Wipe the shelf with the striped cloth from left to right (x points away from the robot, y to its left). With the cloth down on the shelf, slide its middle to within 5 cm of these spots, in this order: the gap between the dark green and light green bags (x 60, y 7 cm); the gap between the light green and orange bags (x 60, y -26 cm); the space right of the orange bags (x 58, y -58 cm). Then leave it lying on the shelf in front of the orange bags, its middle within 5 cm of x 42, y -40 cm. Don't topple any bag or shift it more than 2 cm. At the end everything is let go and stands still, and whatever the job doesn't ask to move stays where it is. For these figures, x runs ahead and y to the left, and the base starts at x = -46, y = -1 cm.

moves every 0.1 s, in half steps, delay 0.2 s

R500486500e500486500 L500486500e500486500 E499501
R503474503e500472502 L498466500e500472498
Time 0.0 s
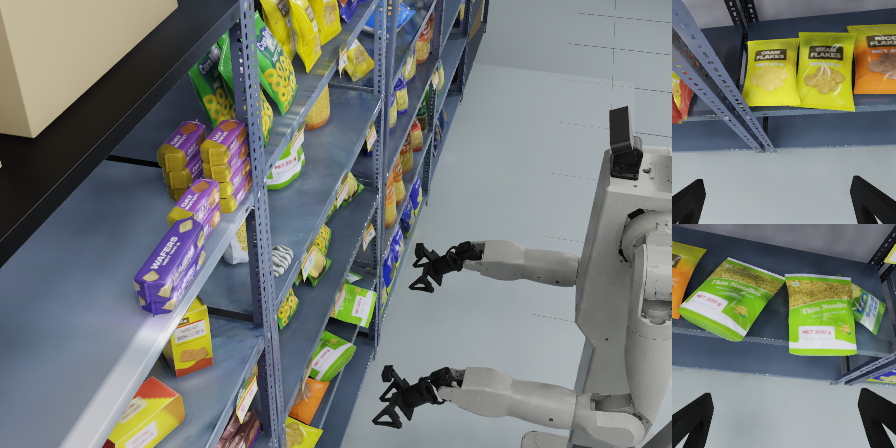C536 R553925767426562526521484597090e698894725 L519927630423562513528514595089e668894598 E500524

R503462503e500460502 L498454500e500460498
R503458503e500456502 L498452500e500456498
R503456503e500454500 L498452500e500454500
R503456503e500454500 L500452500e500454500
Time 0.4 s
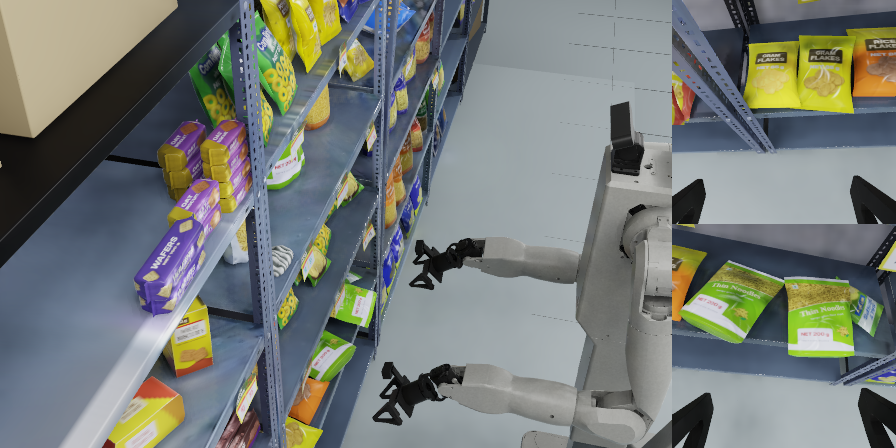C536 R553921767426562526521484597090e698890725 L519922630423562513528514595089e668890598 E500524

R500456502e500454500 L500452500e500454500
R500456502e500454502 L498452500e500454500
R500456502e500454502 L500454500e500454500
R502456501e500454500 L500454500e500454500
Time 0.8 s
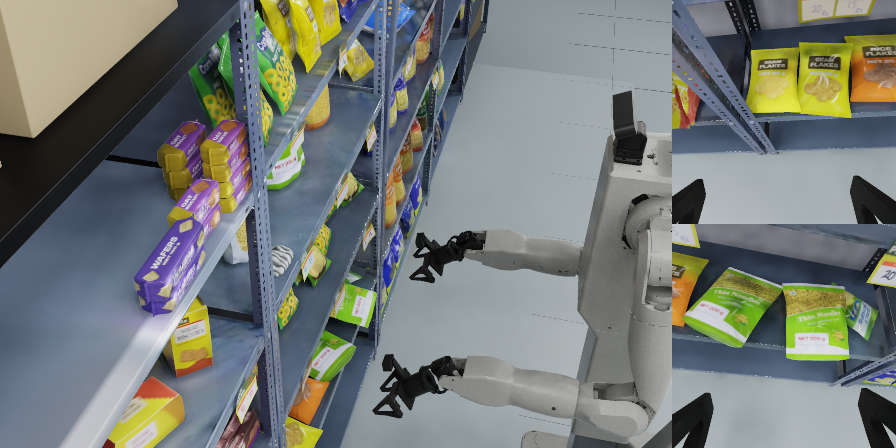C536 R553914767426562526521484597090e698883725 L519916630423562513528514595089e668884598 E500524

R502456501e500454500 L500454500e500454500
R503456503e500454500 L500454500e500454500
R501456504e500454502 L500452498e500454500
R502456501e500454500 L500452498e500454500
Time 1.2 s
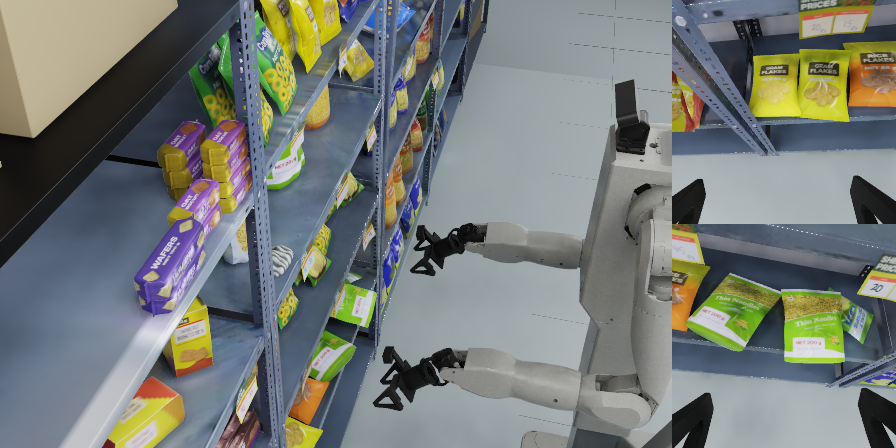C536 R553906767426562526521484597090e698875725 L519908630423562513528514595089e668876598 E500524

R502456501e500456500 L500454500e500456500
R502458501e500456500 L500456500e500456500
R500456502e500454502 L500454500e500454500
R500456502e500454502 L500454500e500454500
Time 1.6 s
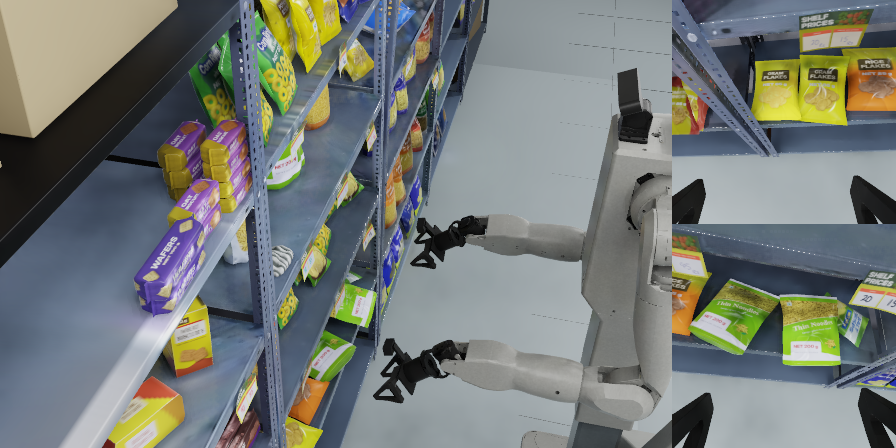C536 R553899767426562526521484597090e698868725 L519901630423562513528514595089e668869598 E500524

R501456504e500454500 L500454500e500454500
R500456502e500454500 L500454500e500454500
R502456501e500454500 L500454500e500454500
R503456503e502454501 L500454500e500454500
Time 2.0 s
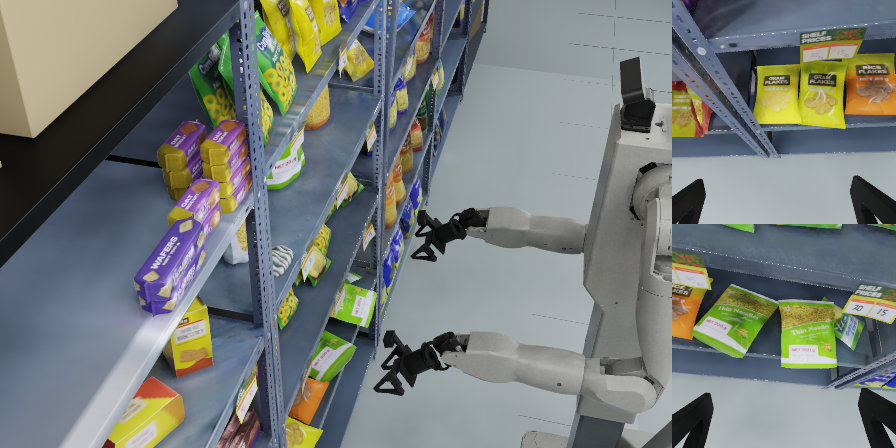C536 R553893767426562526521484597090e698862725 L519895630423562513528514595089e668863598 E500524

R502456501e500454500 L500454500e500454500
R502456501e500454500 L500454500e500454500
R502456501e500454500 L500454500e500454500
R500458502e500456502 L500454500e500456500
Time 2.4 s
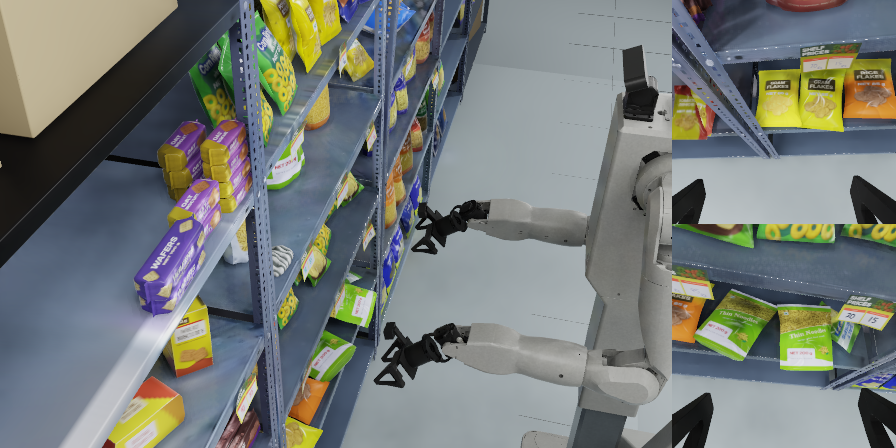C536 R553886767426562526521484597090e698855725 L519888630423562513528514595089e668856598 E500524

R501456504e500456502 L500454500e500456500
R501456504e500454500 L500454500e500454500
R502462500e500460500 L500460500e500460500
R502476500e500474500 L500474500e500474500
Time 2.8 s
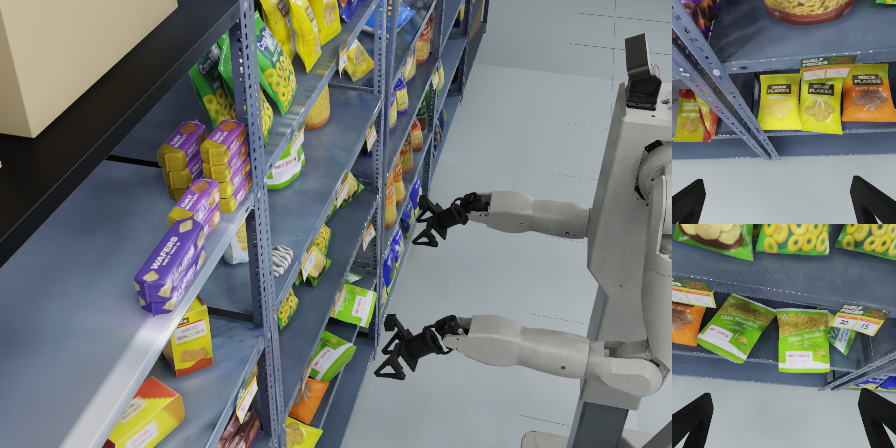C536 R553878767426562526521484597090e698848725 L519880630423562513528514595089e668849598 E500524

R500488502e500486500 L498488500e500486500
Re500490500 Le500490500
Re500490500 Le500490500
Re500490500 Le500490500
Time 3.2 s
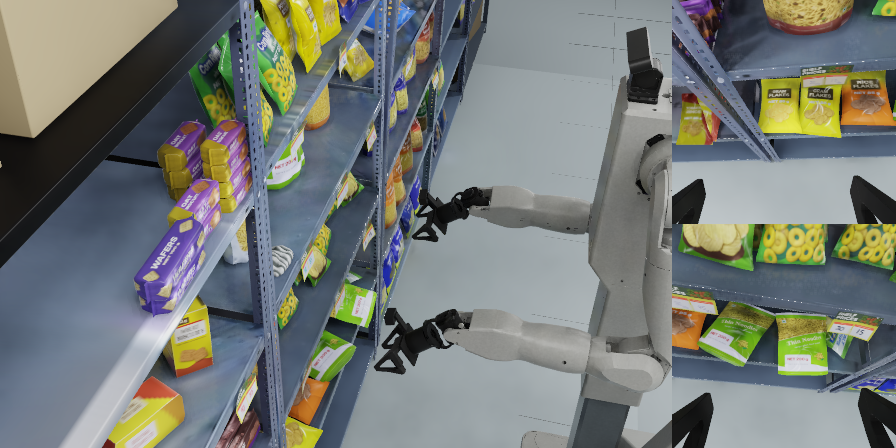C536 R553875767426562526521484597090e698846725 L519877630423562513528514595089e668846598 E500524

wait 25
R498496499e498498500
R492492494e496498501
R482484488499498504500e490498502
R472476478498498507500e484496504
R462468471496498507500e477496506
R452458465494496510500e471496507
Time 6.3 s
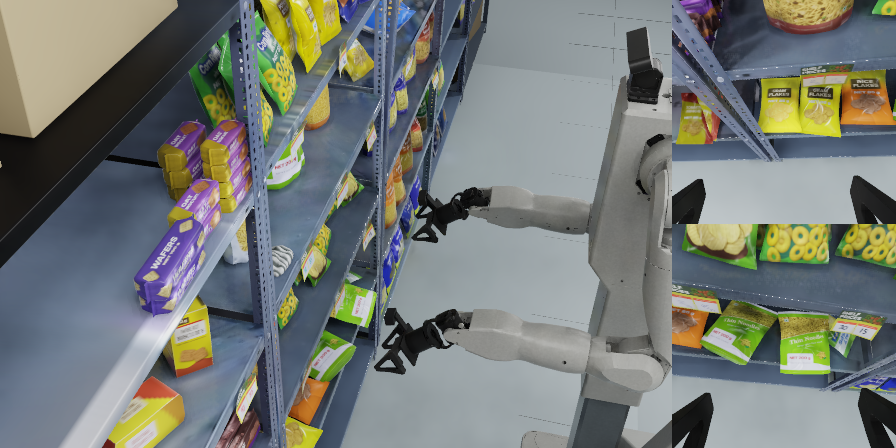C536 R551874765425562525520485597090e697845725 L519877630423562513528514595089e668846598 E500524

R445450460495494512500e465496509
R442446457495496512500e461494510
R436440450495496514500e457494511
R432434443493494514500e453492512
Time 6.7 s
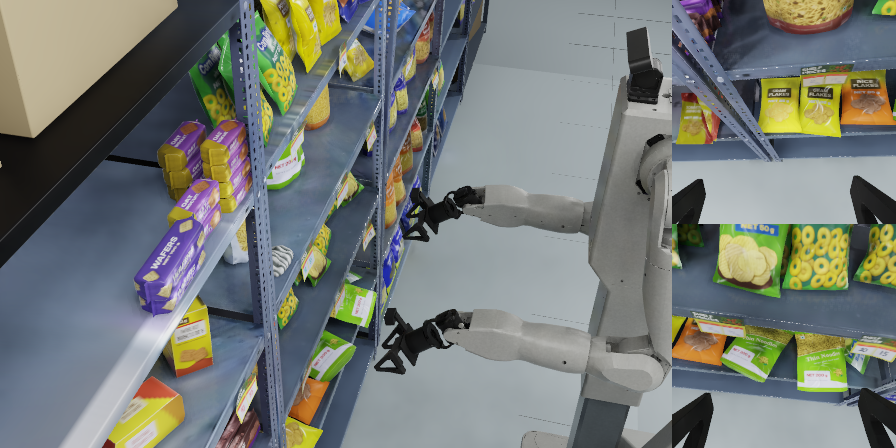C536 R542867756421558520518491598090e691845726 L519877630423562513528514595089e668846598 E500524

R431428439493492514500e450490513
R432422437493492514500e446488516
R431418433491492515500e444486516
R432416427491492515500e442484515
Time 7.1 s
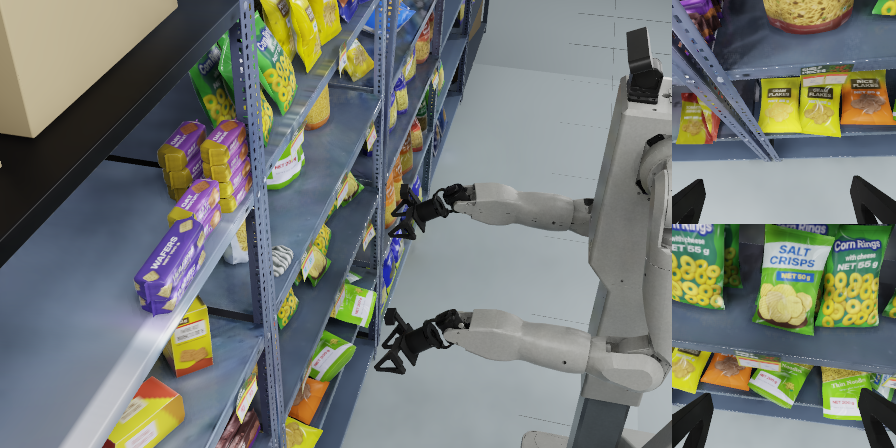C536 R529855743415552513513497599090e682844728 L519877630423562513528514595089e668846598 E500524

R435414424493492514500e440482515
R438412419493490512500e438480518
R442412418491490513500e437476518
R446410419493492512500e437474518
